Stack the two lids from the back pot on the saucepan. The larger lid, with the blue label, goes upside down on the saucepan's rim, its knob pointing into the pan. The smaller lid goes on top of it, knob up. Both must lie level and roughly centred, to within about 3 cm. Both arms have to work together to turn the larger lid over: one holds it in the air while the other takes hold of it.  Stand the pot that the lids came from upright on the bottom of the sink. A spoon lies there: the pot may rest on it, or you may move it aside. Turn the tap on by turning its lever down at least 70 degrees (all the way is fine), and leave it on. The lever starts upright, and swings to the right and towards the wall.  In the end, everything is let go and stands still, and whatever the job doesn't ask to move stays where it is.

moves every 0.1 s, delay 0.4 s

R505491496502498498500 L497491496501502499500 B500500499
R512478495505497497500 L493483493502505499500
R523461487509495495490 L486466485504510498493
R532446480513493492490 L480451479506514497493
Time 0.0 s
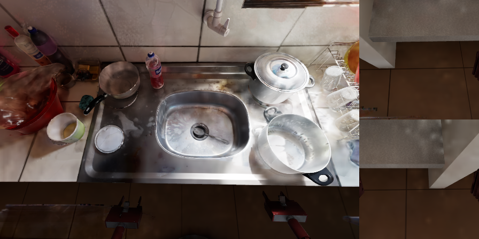C568 R631758234504578562600497498092e633698094 L429761228502576565600500497092e417698086 E500532

R538438476514491490488 L476445476506515496491
R540435475515490490490 L476443475506516496493
R541434478516490490488 L476442477506516496491
R540434480515490490491 L478442478505515496493
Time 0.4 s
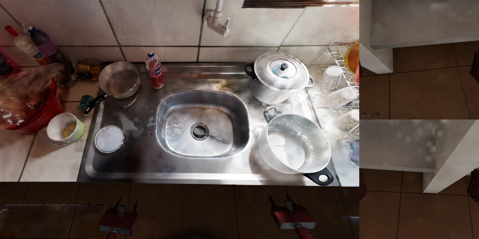C568 R638744228505571571599488505083e642695083 L425747223515572568598497482087e402692080 E500532

R541433484515491490495 L480440483504513495491
R540433487515490489500 L482440486503512495493
R538433491515490489500 L486438491502511495494
R537434494514491490500 L489437494500509494495
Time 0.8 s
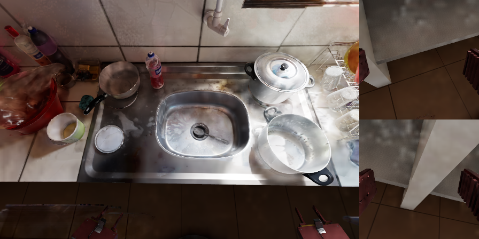C568 R654718217502553585594471516067e665681063 L416722214536564568591493459075e372674073 E500532

R531433498512492492500 L492435500499508494500
R525433501510493493500 L494434504498507494500
R517431505507495495500 L497432509497505493500
R509430507504497497500 L499431512496504493500
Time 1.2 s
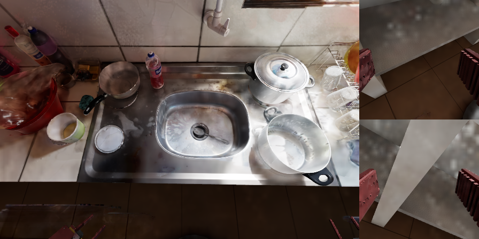C568 R668695212497537593587455521065e687658053 L410700209550560563583487445066e354655073 E500532

R500427509501499499500 L501430516495503494500
R494426510498501501500 L504429519494502494500
R487424514495503504500 L507430523495501495500
R482424517494505506500 L508431525496500496500
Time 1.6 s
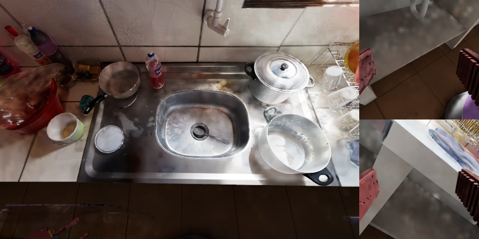C568 R679662213492525596580444521065e704624053 L409669212563557553575475438065e346646085 E500532

R477428524493506505500 L512437528497499498500
R474437527491507505500 L516442531498497500500
R468447533489507506500 L521450534499496504500
R465456538488508508500 L524456536501495506500
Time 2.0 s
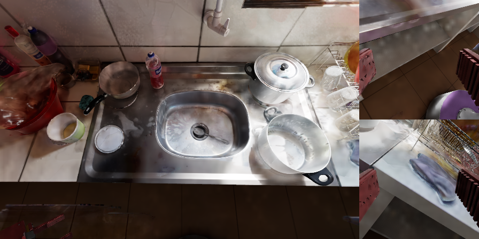C568 R675634218495533594584451522065e707612062 L412642220568558546571463441065e344640107 E500532

R460468545486509509500 L528464540502493508500
R457478549485509510500 L531470542502491511500
R453487554483510511500 L535475546503490514500
R451492558482511512500e442450585 L538478549504489516500
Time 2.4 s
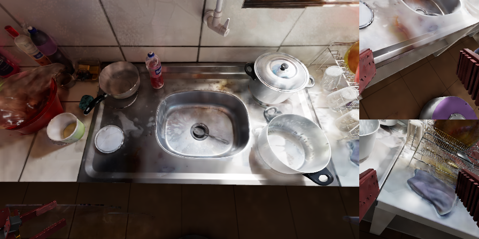C568 R667615230502546589591463518065e710593084 L419624231563562547576463446065e348636130 E500532

R449496557482511512500e436465581 L540481549505489516500
R451498554483511512500 L540482548505490516500
R462499540488508509500 L529486535503493511500
R473499525492504505500 L520490522502495507500
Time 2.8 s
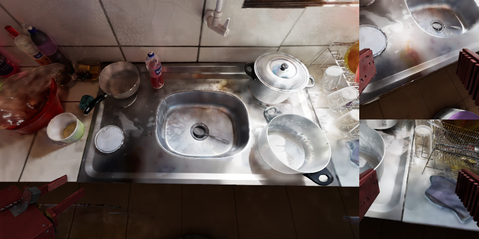C568 R650607256506569572599485507065e694565122 L435613252540571558590482460065e363624157 E500532

R486497512496502503500 L509495511501497503500
R493497503 L504497503
R495497499
R497496499
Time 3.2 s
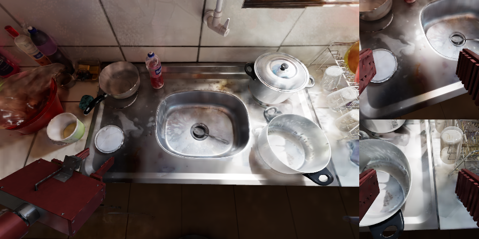C568 R637607274504582558600498495065e674558147 L447608267520573566596500471065e377614173 E500532

R498496500
R497496500
R498498500
hold
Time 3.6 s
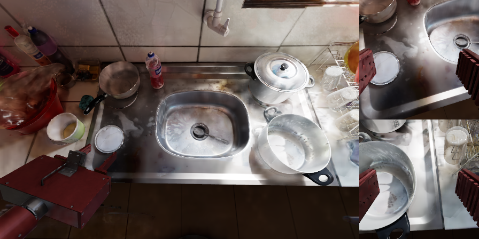C568 R635607275504582557600499494065e671558151 L448608268519573566596501471065e379613175 E500532

B504502500
B509504500
B513506500
B516508500
B517509500
B517509500
B518509500
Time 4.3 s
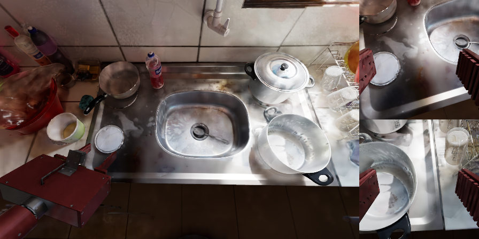C568 R634607276503582557600500495065e671558152 L448608268519573566596501471065e379613176 E500532

B518509500
B518509500
B518509500
B518509500
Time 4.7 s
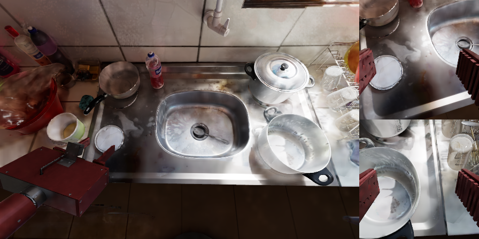C568 R633607280503582557600500495065e669558156 L446608273519573566596501471065e377613180 E500532

B517509500
B517509500
B517509500
B518509500
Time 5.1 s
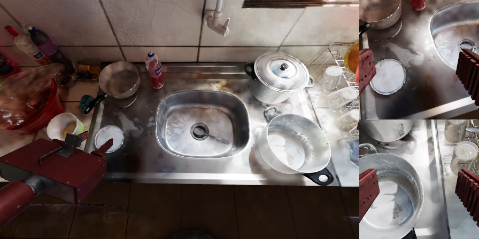C568 R631607285503582557600500495065e667558161 L444608278519573566596501471065e375613185 E500532

B518509500
B518509500
B518509500
B518509500
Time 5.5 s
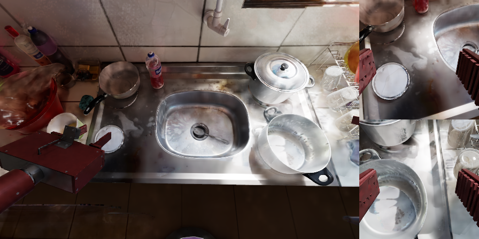C568 R629607290503582557600500495065e665558165 L442608282519573566596501471065e373613189 E500532

B517509500
B517509500
B517509500
B518509500
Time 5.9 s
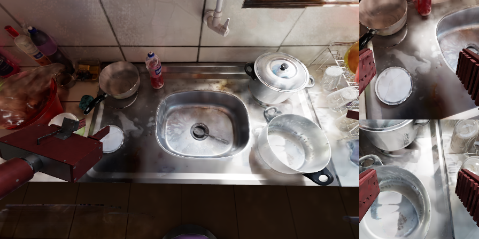C568 R627607294503582557600500495065e663558170 L441608287519573566596501471065e372613194 E500532

B518509500
B518509500
B518510500
B518510500
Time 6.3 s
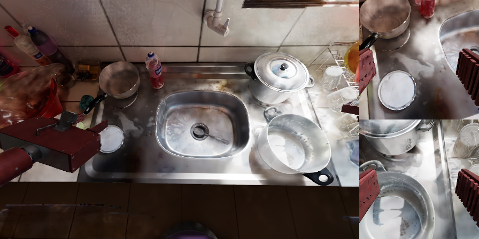C568 R625607299503582557600500495065e661558174 L439608291519573566596501471065e370613198 E500532

B517510500
B517509500
B517509500
B518509499
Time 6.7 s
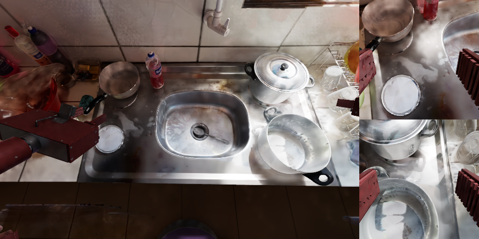C568 R623607303503582557600500495065e659558179 L437608296519573566596501471065e368613203 E500532

B518509500
B518509500
B518509500
B518509500
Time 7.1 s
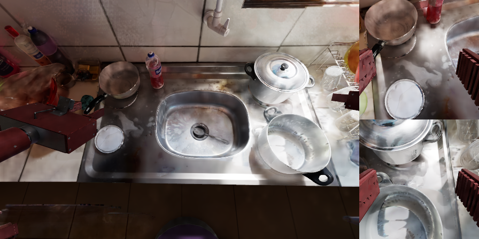C568 R621607308503582557600500495065e657558183 L435608300519573566596501471065e366613207 E500532

B518509500
B517509500
B517509500
B517509500
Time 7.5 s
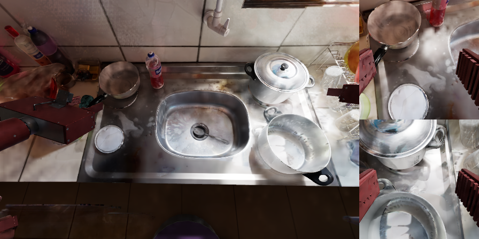C568 R619607313503582557600500495065e655558188 L433608305519573566596501471065e364613212 E500532

B518509500
B518509500
B518509500
B518509500
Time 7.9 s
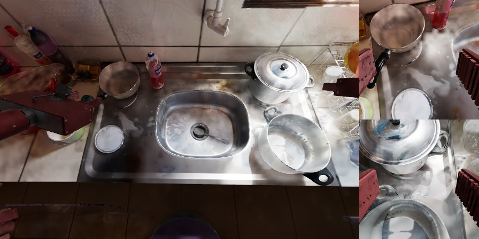C568 R617607316503582557600500495065e654558192 L431608309519573566596501471065e362613216 E500532

B518509500
B517509500
B517509500
B517509500
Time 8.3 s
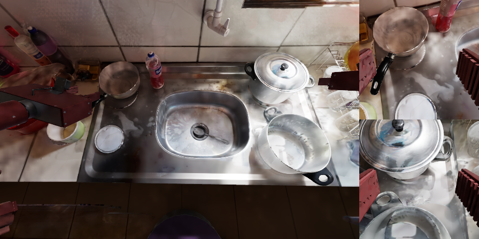C568 R615607322503582557600500495065e651558197 L429608314519573566596501471065e360613221 E500532

B518509500
B518510500
B518510500
B518510500
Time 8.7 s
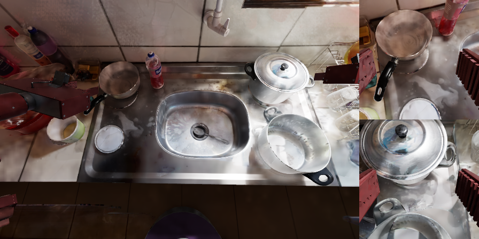C568 R613607326503582557600500495065e650558202 L427608318519573566596501471065e358613226 E500532

B518509500
B518509500
B517509500
B517509500
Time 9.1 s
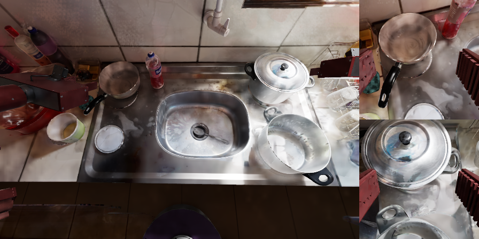C568 R612607330503582557600500495065e648558205 L425608322519573566596501471065e356613230 E500532

B517509500
B518509500
B518509500
B518509500
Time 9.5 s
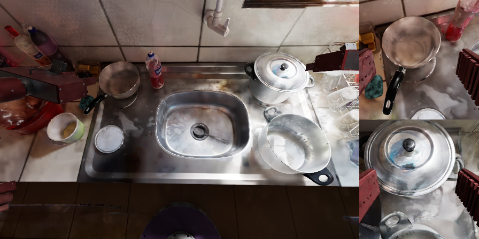C568 R610607335503582557600500495065e646558210 L423608327519573566596501471065e354613234 E500532

B518509500
B517509500
B513507500
B508505500
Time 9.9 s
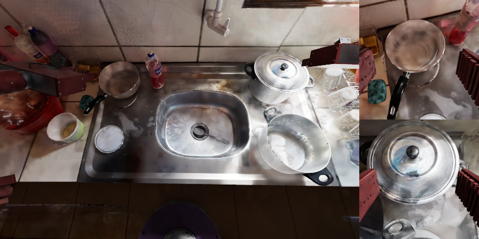C568 R607607340503582557600500495065e644558215 L421608332519573566596501471065e352613239 E500532

B505503500
hold
hold
hold
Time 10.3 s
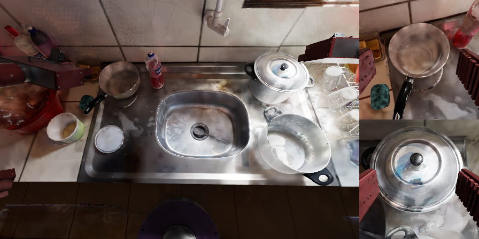C568 R606607343503582557600500495065e642558219 L420608336519573566596501471065e351613243 E500532

hold
R500506504
R500512509499499500500
R500526518497499500500
R499537525496500500500
R498543527495500500493
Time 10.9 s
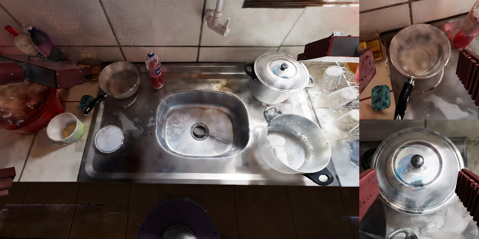C568 R606607344503582557600500495065e641559220 L419608336519573566596501471065e350613244 E500532

R497542527495500500493
R498531519496500501500
R498521512
R499510506
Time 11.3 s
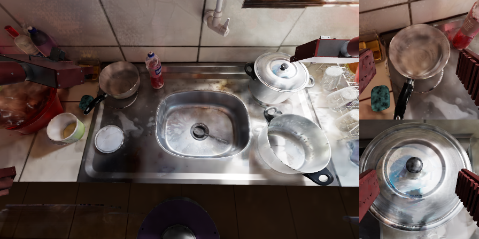C568 R607621353503585552600499495061e636565228 L420608336519573566596501471065e351613244 E500532

R499503502
hold
hold
hold
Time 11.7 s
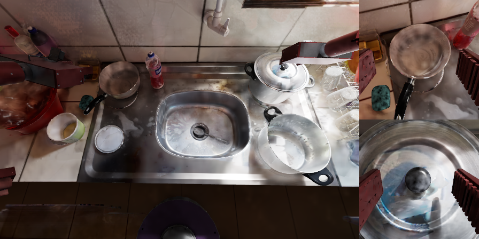C568 R607630360502587549600500495059e630571235 L419608336519573566596501471065e350613244 E500532

R500504501 L504499498499500499500
R500507501 L508498497499501498500
R501513502500500500488 L515496495498501495500
R501517504500500500488 L522495494497502492500
R500515503500500500475 L526494493497502491495
R500510501500500500478 L526494492497502491495
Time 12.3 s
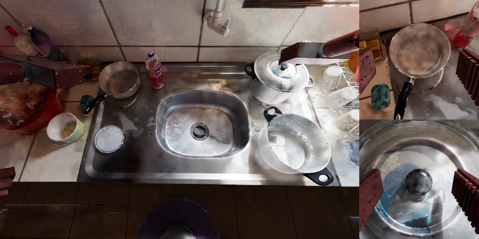C568 R606631360502587549600500495058e630572235 L420607336520573565596499471065e351613244 E500532

R501504501500500499472 L527493491497503491500
R500500500500500500477 L527493491496502491500
R499492498500500501472 L527494492496502491500
R499484496500500501472 L527494492497502491500
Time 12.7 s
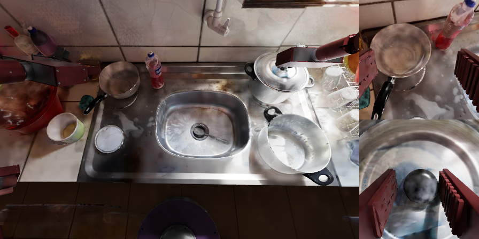C568 R606636361502587550600501496032e630574236 L429605333529573562595488470062e354613246 E500532

R493473491501500502472 L527494492497502491494
R487464488502500504490 L528494492496503491494
R476466482503499507490 L528493492496503490500
R467473477503499508490 L527493491497502490500
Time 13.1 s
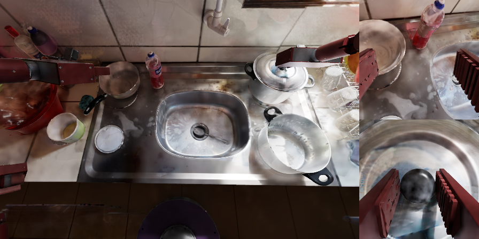C568 R606635360502587549600500496029e631573235 L441602328542571556591472468061e359614248 E500532

R458482473504499510490 L526494492497502491495
R449484470505499512490 L527494492496502491495
R447486469505499512490 L528494491496502491500
R446486470505498512490 L527494491497502491500
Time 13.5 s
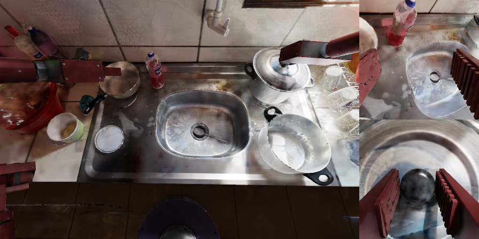C568 R596622353494585552600509497029e635568230 L452599325554568551584457468056e363616250 E500532

R444486472506498513490 L527494492497502491500
R444486473506499513490 L527493492497503491500
R444486475506498513490 L527493492496503491494
R443486477506498513490 L527494491496502491494
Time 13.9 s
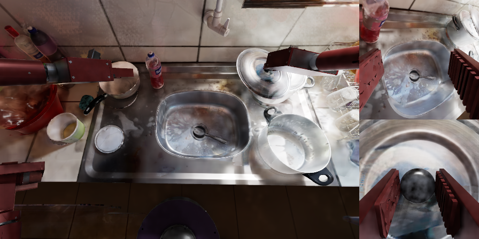C568 R572617342478578559596527499029e642565224 L463596321564563545577445468052e368619252 E500532

R441486479505498513490 L527494491497502491500
R440486481506498513490 L527494492497502491500
R442487482506498513490 L526494492496502491495
R445487483506498513490 L525494492497502491500
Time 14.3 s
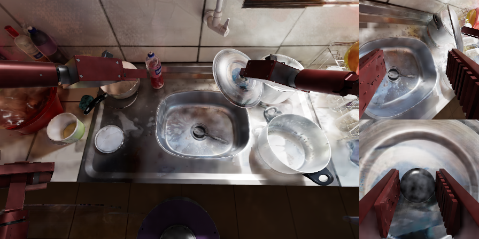C568 R551611333465568564590544503029e643563221 L473594317572557540569435469048e373622253 E500532

R460491488504499509490 L518496494498502494500
R473494491503499505490 L512498496498501496500
R487497496502499503490 L506499499
R497499499 L502500500
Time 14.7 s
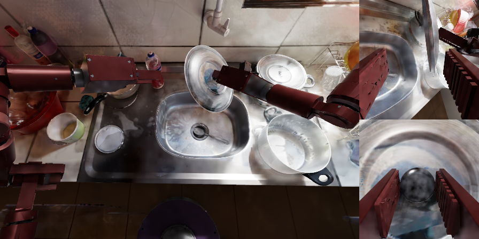C568 R523604326450551570577563510029e639561223 L486591313581548534557423471043e378626254 E500532

Re498496498
Re498496498
hold
hold
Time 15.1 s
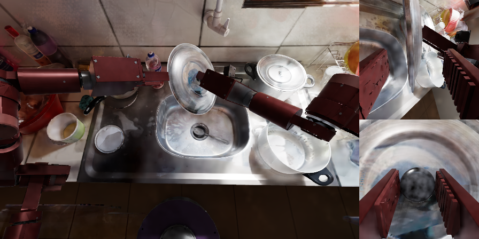C568 R516603324446546571574566513029e636559225 L489590312583545533554421472043e380628254 E500532

hold
hold
L502503501501501498500
L504507503501501496500
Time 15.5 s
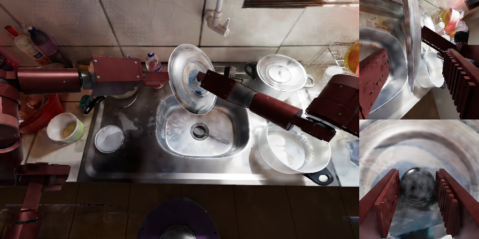C568 R516603324447547571574566513029e636558224 L489590312583545533554421472043e381629254 E500532

L509512506500501495490
L514514508500502495490
L513511506500502497478
L510507504499500499481
L506503502500500500478
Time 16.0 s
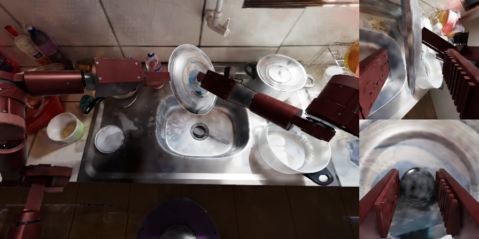C568 R517604324447547571574566513029e636558224 L491592313585541532550419471037e381632253 E500532

L502501501500500500483
L500500500500500500495
L500500500500500500495
L500500500500500500495
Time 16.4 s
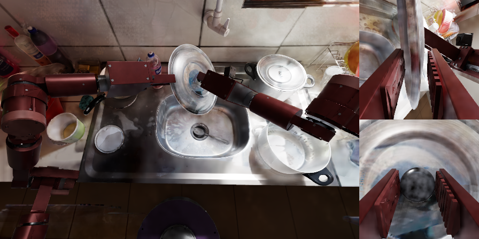C568 R517603324447547571574565513029e636558224 L495595315587539531547417471006e384636252 E500532

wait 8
R500500500500500500514
hold
R500500500500500500496
R501500500500500499486
R500500500500500499494
hold
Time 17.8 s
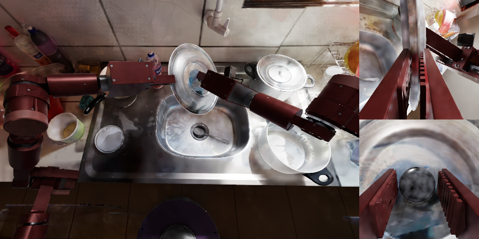C568 R516603324447546571574566513044e636558224 L495596315587539531548417471004e384636252 E500532

hold
hold
hold
R503498499500500500523
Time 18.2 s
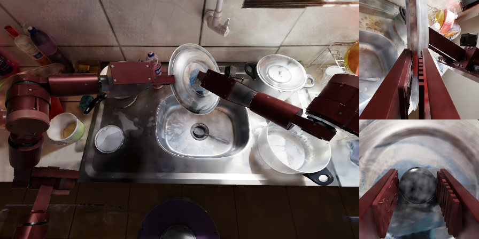C568 R517603324447547571575565512030e636558224 L495596315586539531548417471004e384636252 E500532

R505495497500500500523
R514487493499500499507 L497500499502500502497
R524481491499501498500 L494500498504499504497
R535485499498501490505 L483498495511497513500
R543493508496501482505 L472498493517495521500
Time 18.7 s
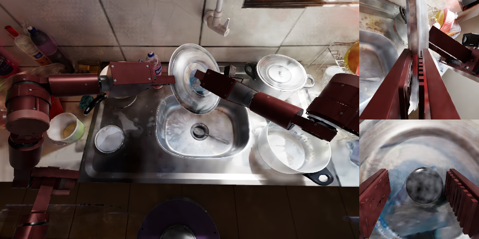C568 R516601323446546571574566513053e637557223 L495596315587539531548417471004e384635252 E500532

R550502519494502476509 L465495491522494526500
R554510526493502470508 L460496491524493529498
R555513528492502467510 L458496492524493531498
R556514529492502467508 L458497493524494532498
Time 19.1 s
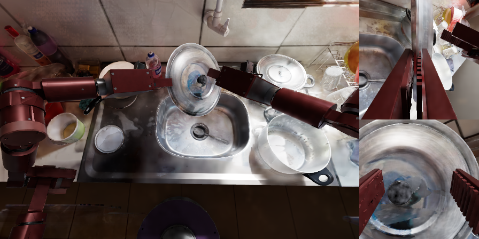C568 R531597322455557569584554510057e639555219 L490596313578548540562432460003e380631253 E500532

R555514529493502467510 L459500497522494533498
R555514530493502466508 L459504501521494533499
R554513529492502467510 L462508507517495533498
R552513528493502468508 L463512512514494533499
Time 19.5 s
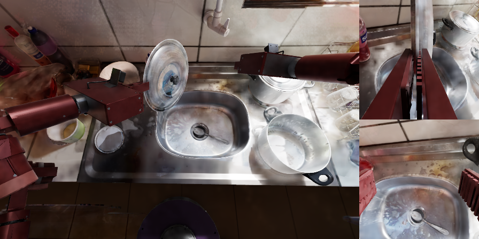C568 R553601332484577562599517504071e630551222 L475595310554556563583476450003e373620253 E500532

R539511521495502476505 L466517518510494534498
R527508515496501483500 L468521523507494534498
R514504507498500491500 L467525528506493535498e505497502
R504502502 L467528531505493536498e508501503
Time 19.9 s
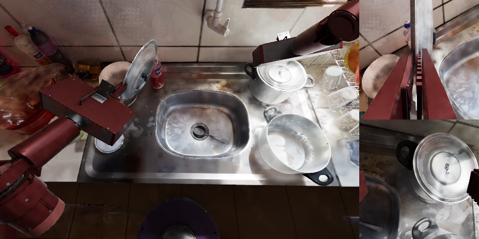C568 R580607345531581550593463503088e611551230 L457599313517551584583539460003e367611252 E500532

L470531531503493535499
L471531530503493534498
L478532526503494529499
L485534521503495524499
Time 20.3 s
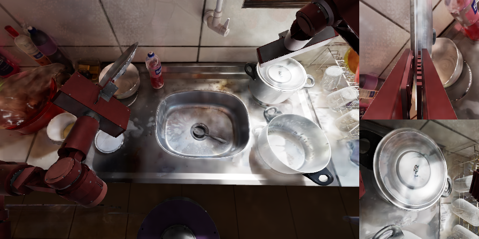C568 R587610348543577547586449505090e602553235 L442609325484541590554580473003e368607252 E500532

L496537515502497516499e515520504
L504541510501498510499e517526504
L510542505500499505499
L513541502
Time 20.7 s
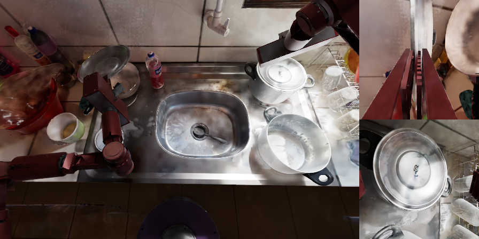C568 R587610348543577547586449505090e602553235 L433623337462524589517597482003e372609254 E500532

L511529501
L507518501
L503508501
L501502500
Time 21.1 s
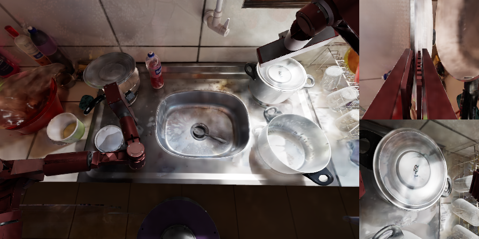C568 R587610348543577547586449505090e602553235 L436641339458519589508598482003e378617255 E500532

hold
hold
hold
R499506497497498498500 L500503500
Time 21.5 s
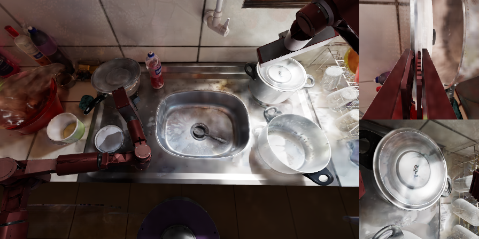C568 R587609348543577547586449505090e602553235 L438646340458520589508598482003e381620255 E500532

R498513495495495496500 L500505500
R496526492490490492480 L500508500500500500514
R495536489486486489480 L500511500500500500506
R493542487484484488476 L500512500
R493544487483483488481 L499511500
